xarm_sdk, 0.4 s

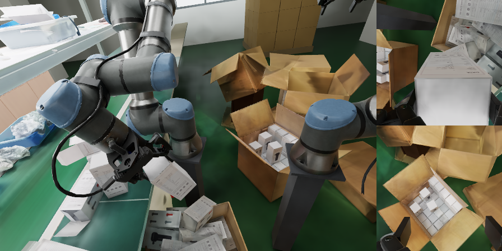R 376 -311 1176, 51 1 -86, 0 -100 -1, 88. L -267 224 918, 30 -29 -91, -66 62 -42, 74. Camera -566 5 1314, 76 29 -59, 26 -96 -13
right.set_servo_cartesian([376.5, -311.2, 1175.9, -179.5, -30.5, -0.4])
right.set_gripper_position(850)
left.set_servo_cartesian([-267.1, 224.2, 917.8, -155.1, -0.1, -133.5])
left.set_gripper_position(723)

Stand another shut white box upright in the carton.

left.set_servo_cartesian([-249.1, 206.8, 917.9, -155.1, -0.1, -131.9])
left.set_gripper_position(724)
